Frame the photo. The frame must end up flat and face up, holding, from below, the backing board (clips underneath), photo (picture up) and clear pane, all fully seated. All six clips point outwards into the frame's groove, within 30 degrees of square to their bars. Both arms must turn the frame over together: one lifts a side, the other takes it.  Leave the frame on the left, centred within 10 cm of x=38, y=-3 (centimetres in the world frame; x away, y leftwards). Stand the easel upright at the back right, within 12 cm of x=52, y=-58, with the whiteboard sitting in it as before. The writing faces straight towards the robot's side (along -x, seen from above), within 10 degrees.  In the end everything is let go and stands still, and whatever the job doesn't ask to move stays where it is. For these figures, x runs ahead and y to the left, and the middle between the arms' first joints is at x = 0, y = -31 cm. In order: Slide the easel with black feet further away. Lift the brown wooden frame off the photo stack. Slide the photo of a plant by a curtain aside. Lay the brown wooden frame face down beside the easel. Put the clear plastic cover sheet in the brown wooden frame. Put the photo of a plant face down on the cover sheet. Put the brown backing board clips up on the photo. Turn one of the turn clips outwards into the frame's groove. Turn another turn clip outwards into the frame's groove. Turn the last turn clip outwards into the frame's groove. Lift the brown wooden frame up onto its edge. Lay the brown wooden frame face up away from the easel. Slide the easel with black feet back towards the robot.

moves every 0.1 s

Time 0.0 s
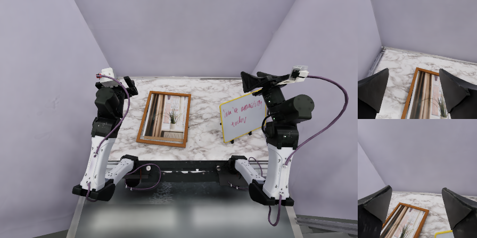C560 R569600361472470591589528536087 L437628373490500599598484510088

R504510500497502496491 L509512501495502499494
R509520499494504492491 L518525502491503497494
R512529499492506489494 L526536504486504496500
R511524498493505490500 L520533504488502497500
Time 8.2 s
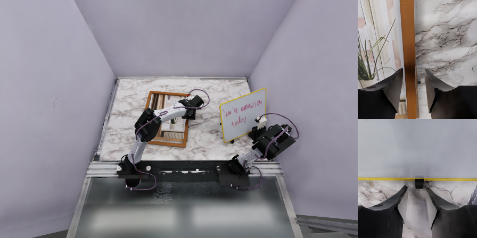C560 R624735355469570565591502541033 L520727383510586549599496487039

R503501503 L492516498499499504500
R503500503 L492516498499499504500
R502500503 L492514498499499504500
R501500502500500499468 L494510499500499503461
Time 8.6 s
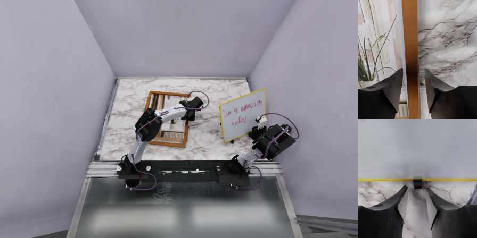C560 R625735355470570565591502540027 L518730383507587548599499488032

R501500501500500499468 L497504501501499502461
R501500501500500499480 L499499502501499501476
R499501499499500500489 L500498501501499500481
R499501499499500500488 L500498501501499500481
R499501499499500500488 L500498501501499500480
L500498501
L500499501
L500498501
hold
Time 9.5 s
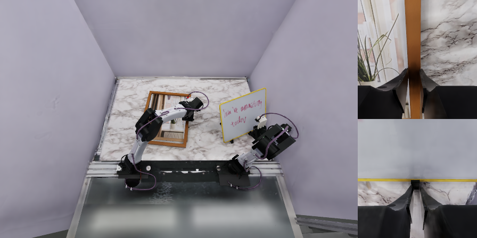C560 R625735356470570565591501541013 L518731383506587548599500488020

hold
hold
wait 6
R500495503499502500490 L497486498499501500490
R501490507499504500490 L494473495497501499490
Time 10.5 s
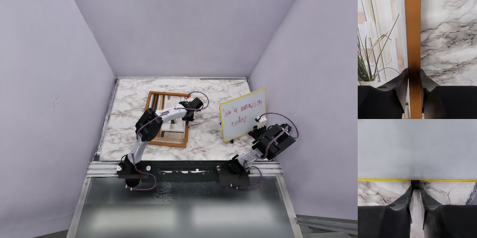C560 R625735356470570565591502540013 L518731382505587548599500489020

R500489513500506500490 L491458495497501497490
R500488517501506499490 L489445496498502494490
R502488518502506498490 L490442497499502492490
R501489521504505498490 L489434497499503489490
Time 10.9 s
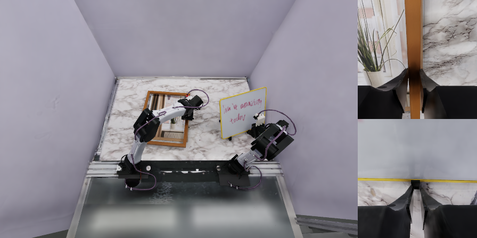C560 R623735359472572563593504537013 L517724381506588547599498490020

R500489524505506498490 L487432500499502487490
R501489523505505498490 L486440500499502488490
R500488525505505498490 L485440498498503487490
R500488527506505498490 L485440496498504487490
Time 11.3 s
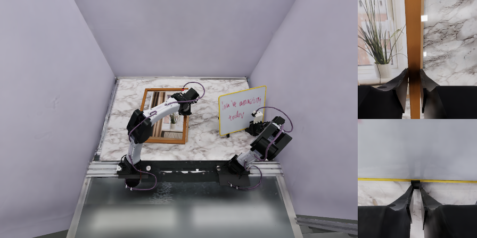C560 R621735363474573563594505533013 L513711382513587547599489492020

R500488526506505498490 L488444495498505487490
R500488528507505498490 L486440495499505486490
R499488529507505498490 L485437494500505484490
R500488527507504498490 L486442494500505485490
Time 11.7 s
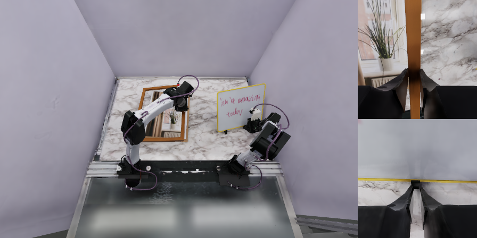C560 R618735368477574563595505530013 L509700382521586546598479494020

R499488529507504498490 L485439494500505484490
R499488530507504498490 L486437494501506483490
R500488530508503498490 L488443493501506484490
R500488532508503499490 L486440492501506482490
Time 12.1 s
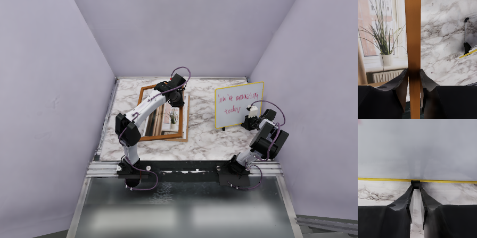C560 R616735373479575563596504527013 L505688383530584546595469497020

R500488533508504499490 L485437491501506481490
R501488532508503499490 L487440492501507481490
R500488534508503498490 L486438492502506480490
R500488536508503499490 L487436490503507479490
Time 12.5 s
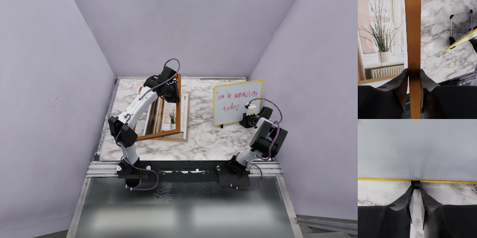C560 R614735378482574564597503524013 L500677384539580545590457499020

R501488535507503499490 L489441488503507480490
R500488536507503499490 L488437489503507479490
R499488536507503499490 L487434488504506477490
R500488533507503499490 L489438488504507478490
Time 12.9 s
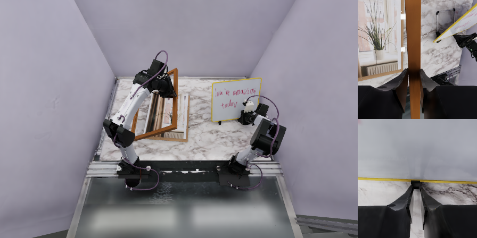C560 R612735383484574565598503521013 L495666386549575545583445501020

R499488535507503499490 L488437488504506477490
R499488536507503499490 L488434486504506476490
R500488535507503499490 L492438486504507478490
R499488536507503499490 L490436486505507477490
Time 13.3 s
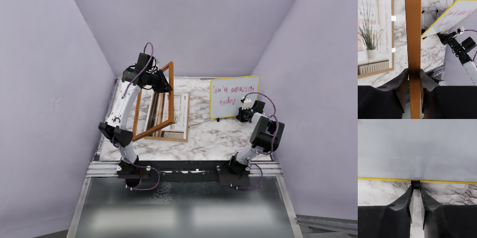C560 R609735389486574565598503519013 L489654387558567547574433503020

R498488537506503500490 L490436485505507476490
R499488534506503500490 L493445485504507478490
R498488536507503500490 L492444487504507477490
R497488536507503499490 L492441486504508475490
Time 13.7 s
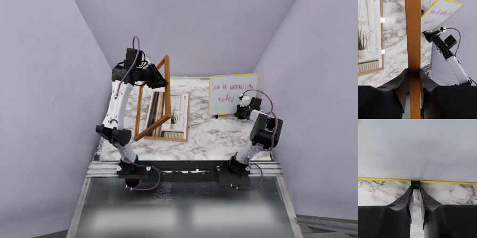C560 R608735394488575565599503516013 L484643387565557550564423505020

R498488533507502499490 L494446486505508478490
R497488536507502499490 L492444488506508477490
R496488537507503500490 L492445489505509476490
R498488534507502500490 L495449489506509478490
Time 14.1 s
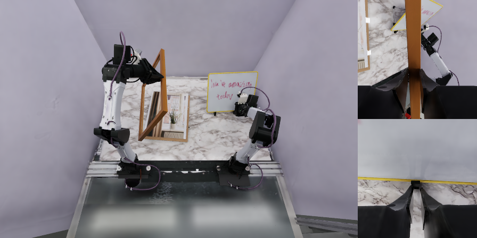C560 R605735400490575565599502513013 L478633387572546552550414507020

R496488536507502500490 L493445491507509477490
R495488537507503500490 L492443492508509476490
R497488534507502500490 L494447490509510479490
R495488536507502500490 L491443490511509479490
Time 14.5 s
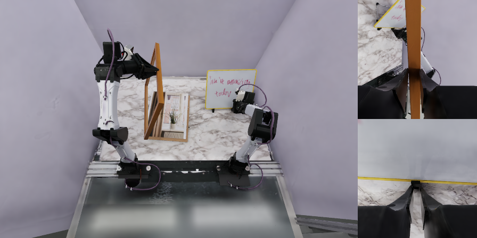C560 R603735406491575566599502511013 L474624390576535554536407509020

R495488537506502500490 L490440488511510478490
R493488542506502500490 L487437486511510477490
R491488544506502500490 L485438484511509478490
R491488542506503500490 L488444481511510480490
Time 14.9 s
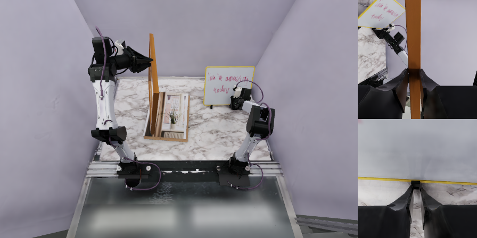C560 R601735414493575566600501509013 L468614394579519558517402509020

R491488540506503500490 L491448476510511482490
R491488541506503500490 L492452472510511485490
R491488541506502500490 L493455469511510488490
R491487542506502500490 L496463467511510493490
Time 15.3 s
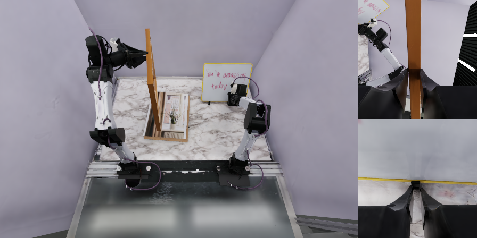C560 R597735422495575566600501506013 L464607396581507559502400510020

R492487541506502500490 L500471468511510496490
R495487534507501500490 L503476469510510499490
R496488531507501500490 L503481471510509500490
R496490529507500500490 L502482472509508501490
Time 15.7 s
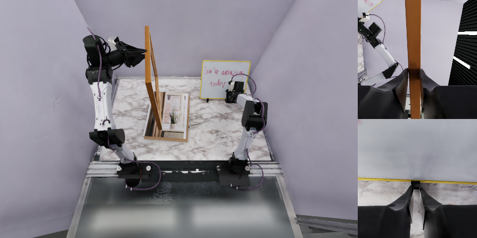C560 R595735428496575566600501504013 L464604394582503558498400508020

R496491531507500500490 L502483472509508501490
R495491530507500500490 L502484473508508502490
R496493526507499500490 L503489478507507502490
R496494524506499500490 L503495487504505501490
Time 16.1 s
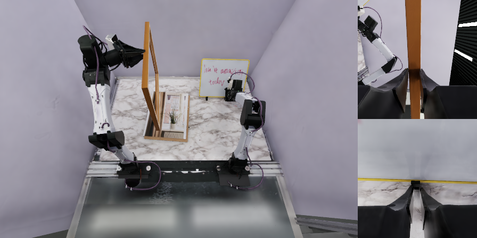C560 R594735432497574567600501504013 L464600388584500554499400501020

R496496524506499500490 L502500496501503501490
R496497525506499500490 L500503502
R496497522506499500490 L499505505
R497498519505498501490 L499505506
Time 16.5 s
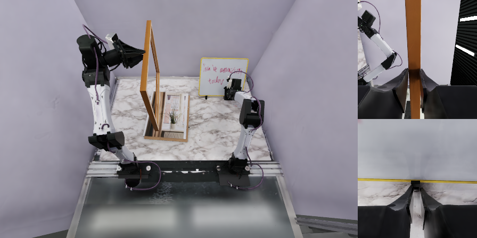C560 R593735434497573568600500503013 L465599386586499551500400499020

R498498516505498501490 L499504506
R498497516505498501490 L498504506
R498497515505498501490 L499503505
R498497515505498501490 L499502505
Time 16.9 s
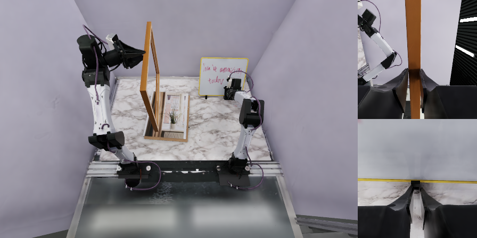C560 R593735435497573568600500503013 L465600386586500551500400500020

R498497513505498501490 L499502505
R498498510504498501490 L499501504
R498498507503499500490 L499500503
R498498505
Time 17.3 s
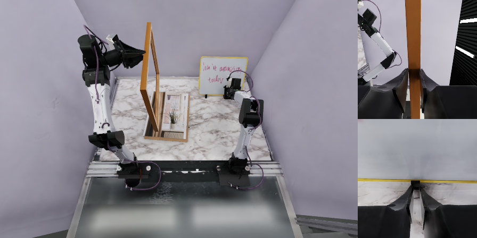C560 R593735437497572570600500504013 L464600387586500551500400501020

R498498504
R499498503
R499498502
R499498501
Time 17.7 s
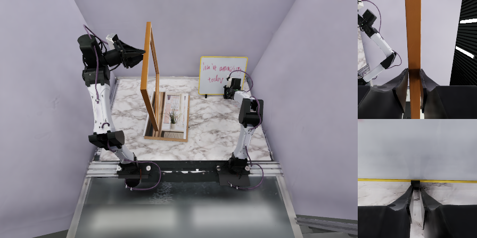C560 R593735438497571570600500504013 L464600387586500552500400501020

R499498501
R499498501
R499498501
R499498501
R499498501
R499498501
R499498501
R499498500
R499498500
R499498500501499501518
R499498500501499501518
R499498500501499500517
R503499499
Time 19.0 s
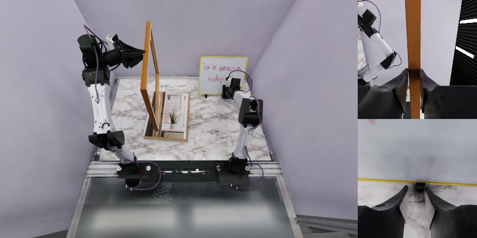C560 R591735439494570571600502507029 L464600387585500552500400501020

R507499498
R507499498499502498500
R507499497499502498500
R507495489
R506490480
R506486466498501499500
R505476458498501499500
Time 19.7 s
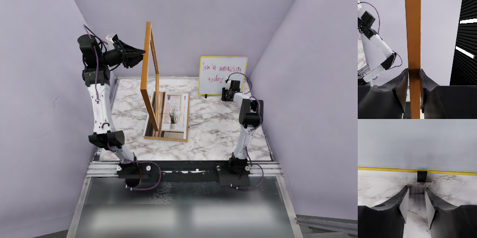C560 R591738433494573568600502506030 L464600387585500552500400501020

R505470465
R491467478501497499495 L500501499
R479469487500494499495 L500501499499500499490
R466474488498491499495 L500502500
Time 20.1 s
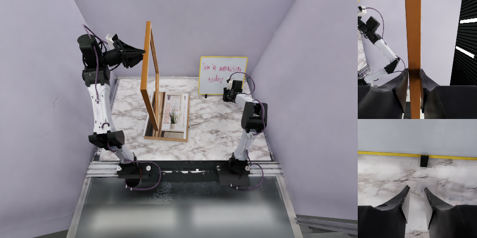C560 R589730427493572569600502508026 L464600387585500552500400500020

R471480489498492499500 L500503500
R465477491499491499493 L500501500
R465473494501491499494 L500500500497500500490
R460470495502490499495 L500497500497500500490
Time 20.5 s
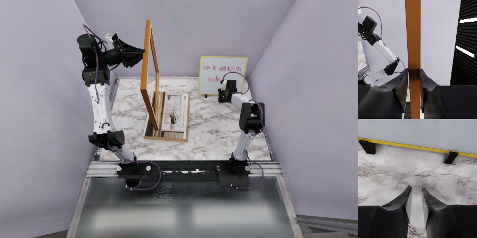C560 R578730424487575565599502517019 L464599387585499552500400499020

R467471497503491499500 L500498500497500500490
R466473497502491499493 L500500500496500499490
R466476496502491499494 L500502501495500499490
R460478495501489499495 L500500502495500499490
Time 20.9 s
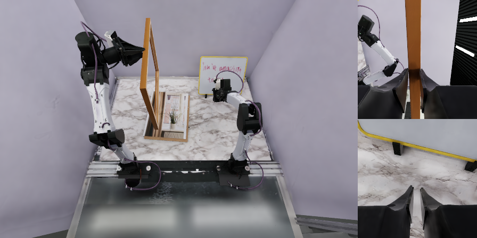C560 R566727424481575564597502526013 L464596387585499552500400498020

R466481494501491499500 L500500502496500499490
R465483494500490499495 L500501502496500499490
R465486493500491499500 L500502502495500499490
R460486493499489499500 L500500502495500499490
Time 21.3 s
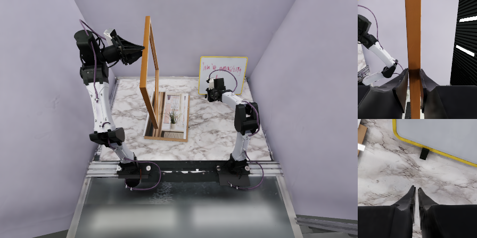C560 R555725423475574562594501535007 L464595387585499552500400497020

R466489494499491499500 L500501501495500499490
R465494493498490499494 L500502501495500499490
R466499492497490499494 L499503502494500499490
R460503491495489498500 L499501502495500499490
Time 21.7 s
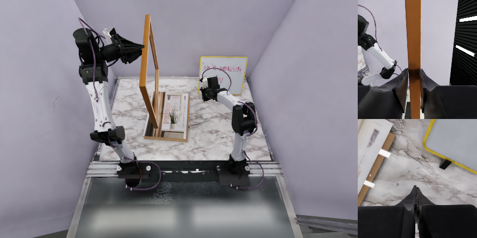C560 R543722422470573561590501544000 L464593387585499552500400497020

R466505491495490498500 L499502502495500499490
R464504490495489498500 L500504502494500499490
R465503489496489498500 L500503502494501499490
R460502490496488498500 L500502502495501499490
